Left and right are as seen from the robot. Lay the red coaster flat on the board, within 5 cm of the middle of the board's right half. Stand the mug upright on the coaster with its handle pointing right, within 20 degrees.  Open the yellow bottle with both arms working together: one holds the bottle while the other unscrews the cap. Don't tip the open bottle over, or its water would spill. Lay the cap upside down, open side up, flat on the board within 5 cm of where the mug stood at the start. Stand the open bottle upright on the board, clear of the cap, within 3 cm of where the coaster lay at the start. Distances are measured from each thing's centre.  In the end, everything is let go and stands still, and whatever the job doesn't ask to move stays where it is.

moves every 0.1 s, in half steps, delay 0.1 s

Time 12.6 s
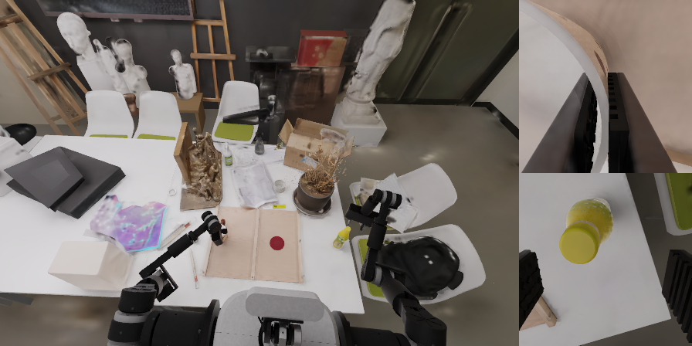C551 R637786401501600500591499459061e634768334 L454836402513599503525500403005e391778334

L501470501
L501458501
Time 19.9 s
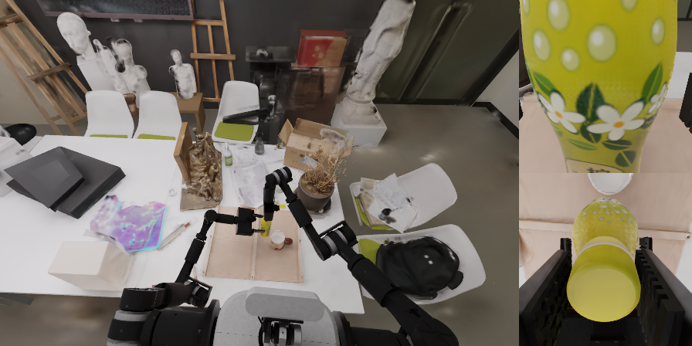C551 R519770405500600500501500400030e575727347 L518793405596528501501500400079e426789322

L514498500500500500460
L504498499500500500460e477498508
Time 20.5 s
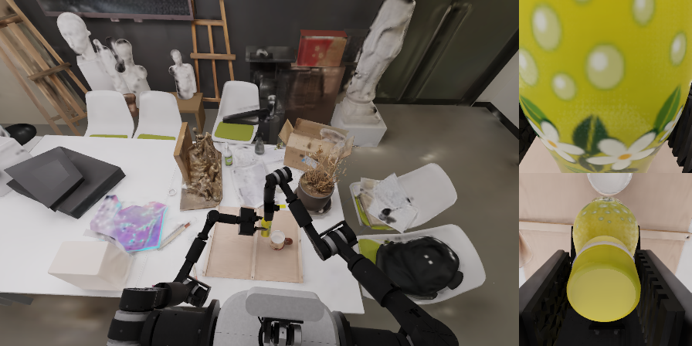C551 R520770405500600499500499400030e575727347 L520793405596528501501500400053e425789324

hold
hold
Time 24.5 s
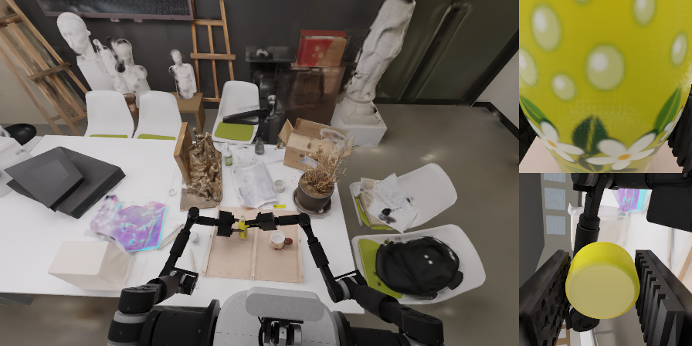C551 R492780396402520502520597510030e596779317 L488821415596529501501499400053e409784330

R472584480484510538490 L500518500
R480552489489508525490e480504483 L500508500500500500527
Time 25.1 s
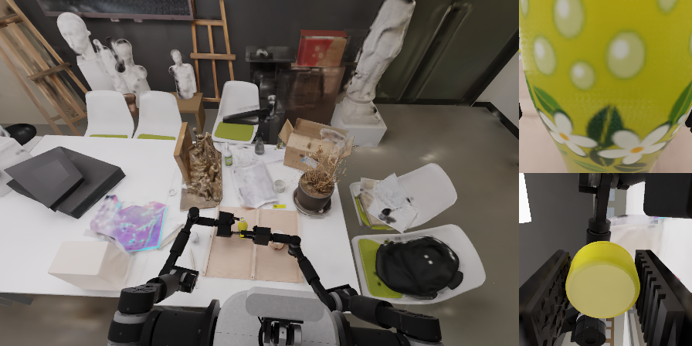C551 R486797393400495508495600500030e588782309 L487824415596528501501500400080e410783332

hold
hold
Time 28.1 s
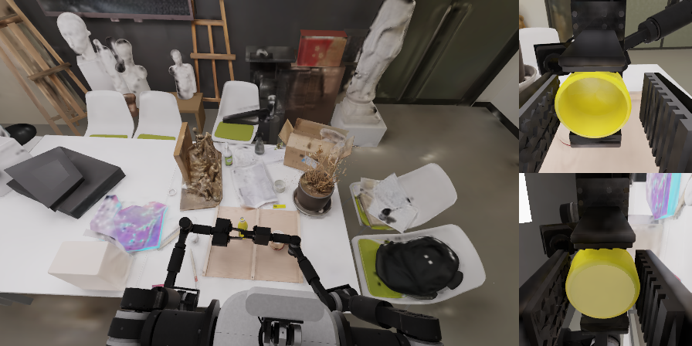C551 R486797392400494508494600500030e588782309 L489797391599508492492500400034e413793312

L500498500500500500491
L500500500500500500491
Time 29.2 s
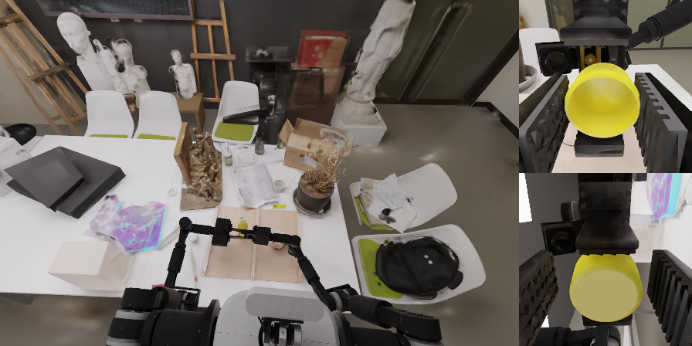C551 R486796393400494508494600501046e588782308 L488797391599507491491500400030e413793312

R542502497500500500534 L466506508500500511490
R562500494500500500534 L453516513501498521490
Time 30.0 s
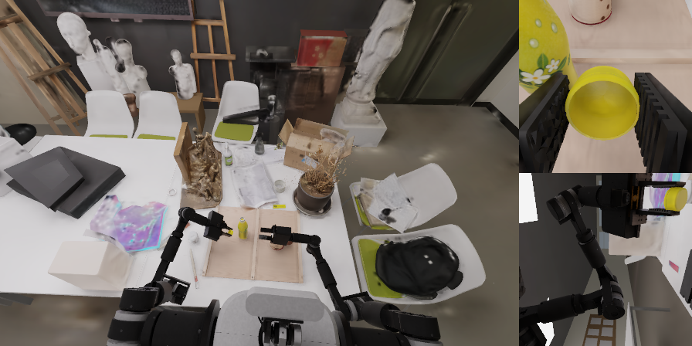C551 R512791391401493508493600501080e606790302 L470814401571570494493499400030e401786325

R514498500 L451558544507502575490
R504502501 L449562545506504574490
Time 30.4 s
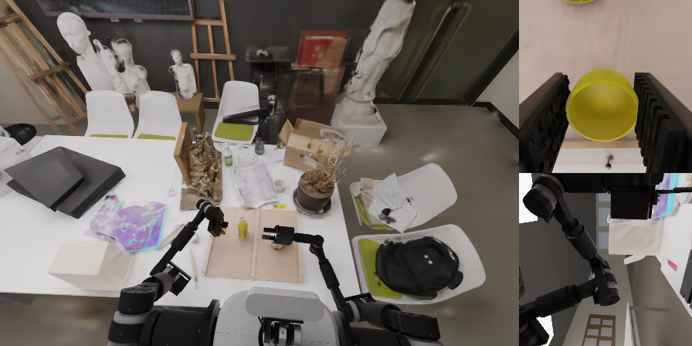C551 R515790391401493508493600501080e608790302 L458828411523597498493500400030e403778338

L477576523501502535490
L496580507500502514490
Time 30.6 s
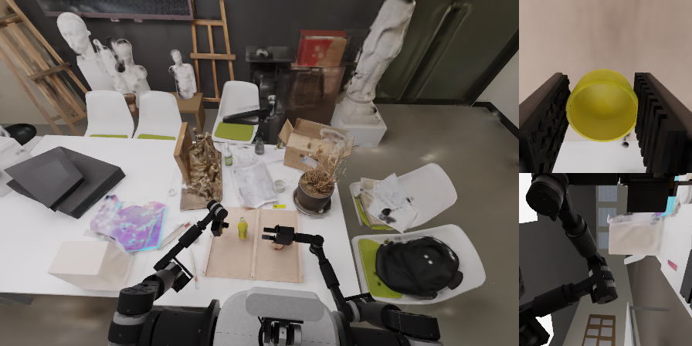C551 R515790391401493508493600501080e608790302 L454836414504600499492500400030e406776342

L497564500
L499548496e516512487
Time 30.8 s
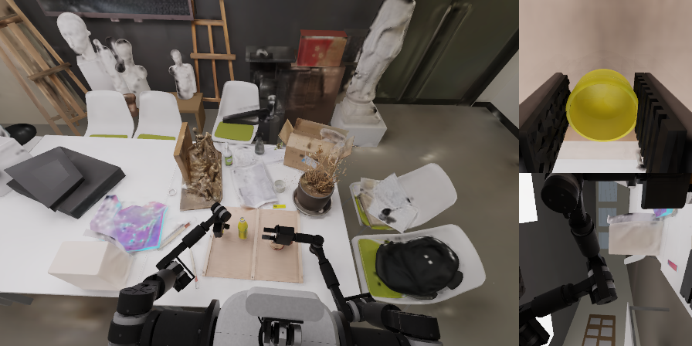C551 R515790391401493508493600501080e608790302 L453844416500600500493500400030e408776342

L500532497e511510489
L504524496
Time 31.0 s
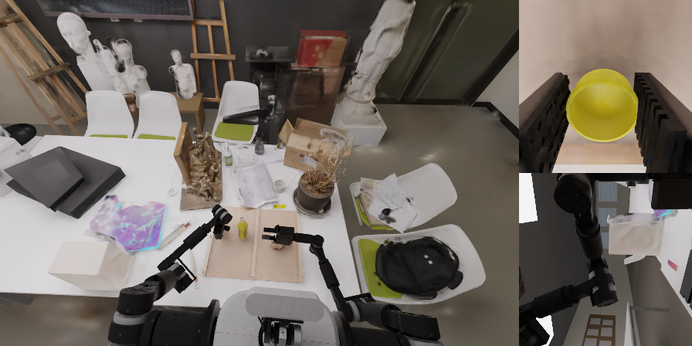C551 R515790391401493508493600501080e608790302 L453848415499600500492500400030e409777341

L500512500500500500520
L499502499500500500520
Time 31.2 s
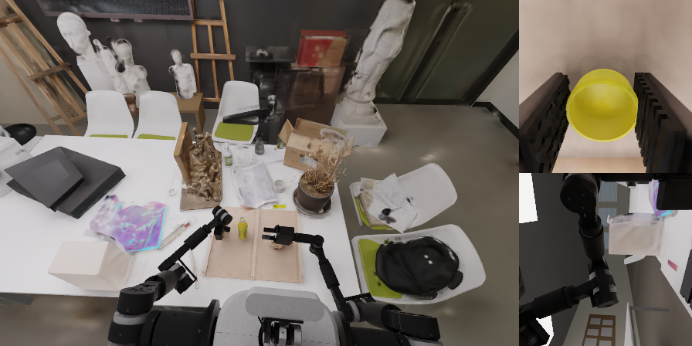C551 R515790391401493508493600501080e608790302 L453850415499600500492500400035e410778341

L500500500500500500509
hold
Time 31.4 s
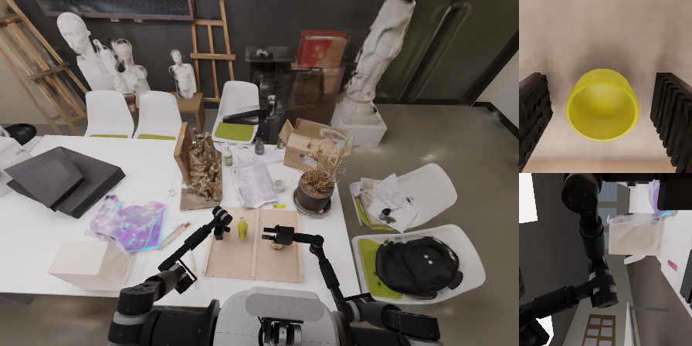C551 R515790391401493508493600501080e608790302 L453851415499600500492500400049e410778341

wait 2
L500490500
L500482500
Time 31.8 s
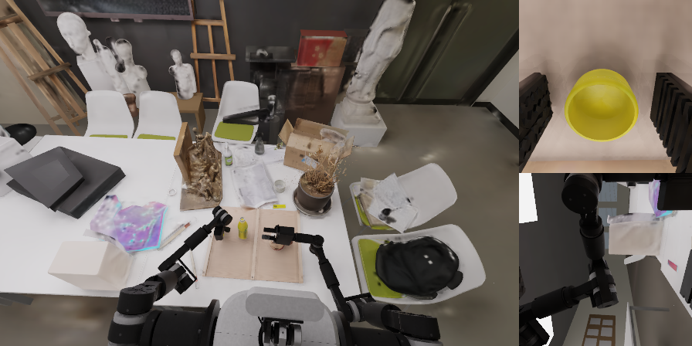C551 R515790391401493508493600501080e608790302 L453850415499600500492500400049e410778341

L496462501500500500530
L494442500500500500530
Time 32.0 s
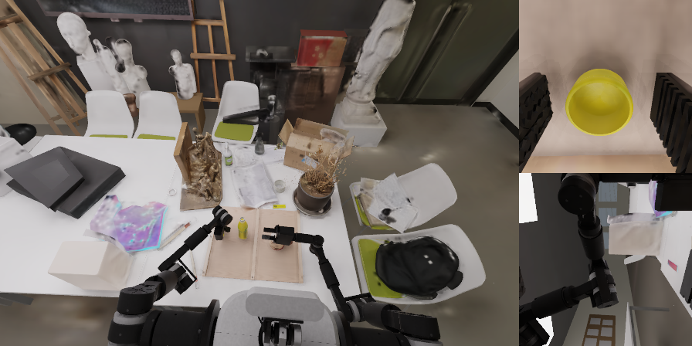C551 R515790391401493508493600501080e608790302 L454847414499600499491499400065e410777341

L483424503501500499514
L470414504
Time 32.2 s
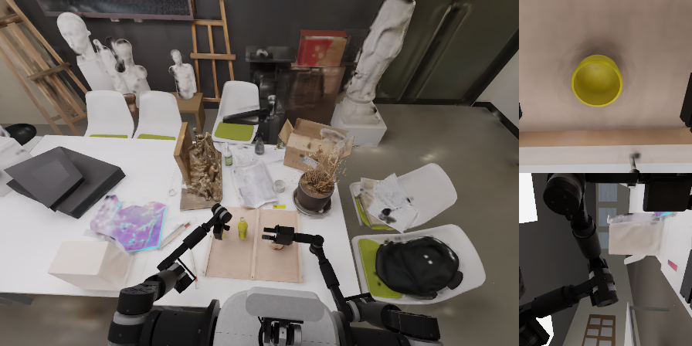C551 R515790391401493508493600501080e608790302 L453841414499600499491499400080e408777342

L469422506
L473434504
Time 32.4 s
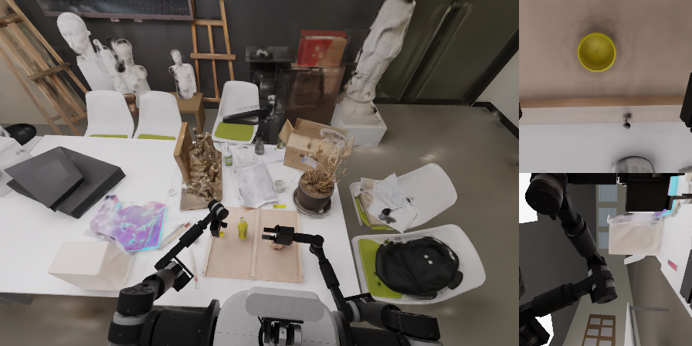C551 R515790391401493508493600501080e608790302 L450832414499600499491499400080e406776343

L483458503
L489474503
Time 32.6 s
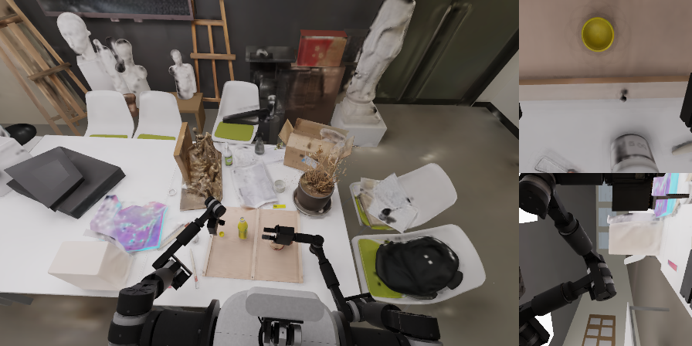C551 R515790391401493508493600501080e608790302 L447826414499600500491500400080e404774344

L496488501
Le507504499
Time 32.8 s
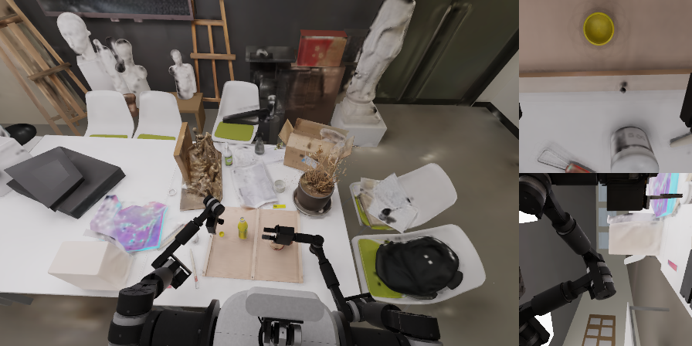C551 R515790391401493508493600501080e608790302 L446824414499600500491500400079e403774344

hold
hold
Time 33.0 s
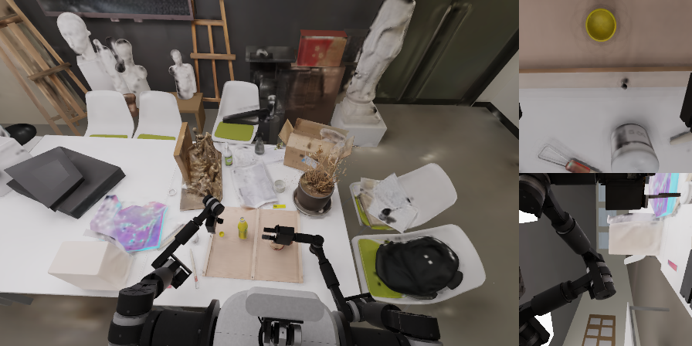C551 R515790391401493508493600501080e608790302 L446823415499600500492500400080e403774344

hold
hold
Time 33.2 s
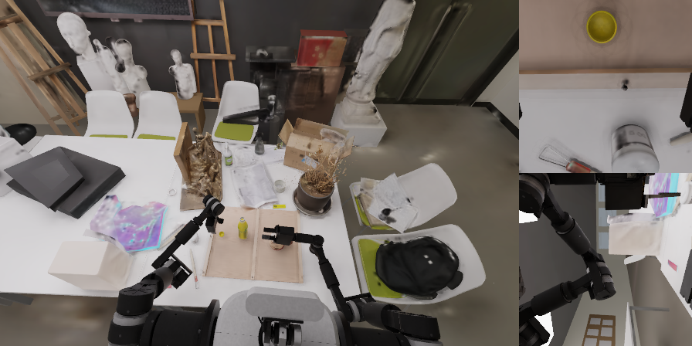C551 R515790391401493508493600501080e608790302 L446823415500600500492500400080e404774344

hold
hold
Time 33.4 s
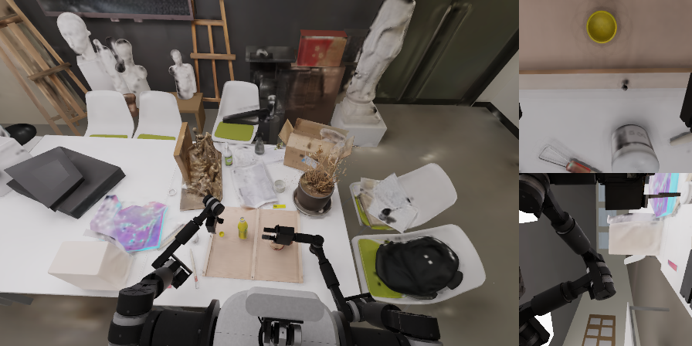C551 R515790391401493508493600501080e608790302 L446823415500600500492500400080e404774344

hold
hold
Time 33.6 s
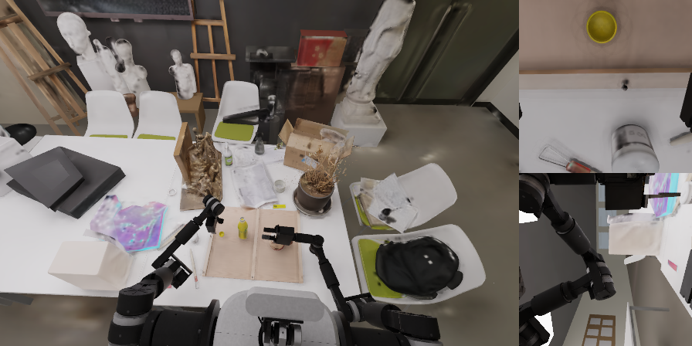C551 R515790391401493508493600501080e608790302 L446823415500600500492500400080e404774344

hold
hold
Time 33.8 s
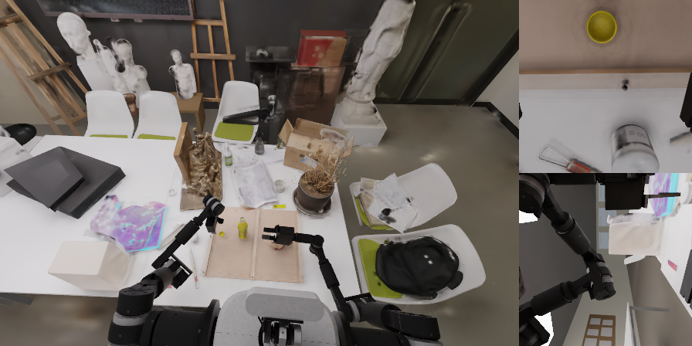C551 R515790391401493508493600501080e608790302 L446823415500600500492500400080e404774344

hold
hold
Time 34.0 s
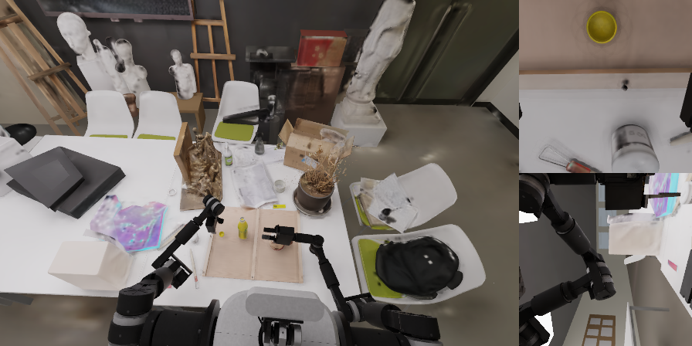C551 R515790391401493508493600501080e608790302 L446823415500600500492500400080e404774344

hold
hold
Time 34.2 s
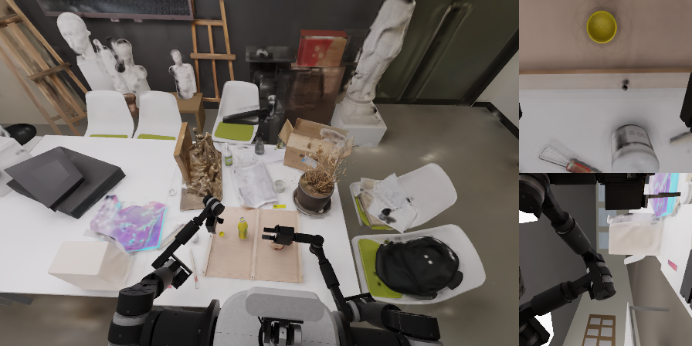C551 R515790391401493508493600501080e608790302 L446823415500600500492500400080e404774344

done
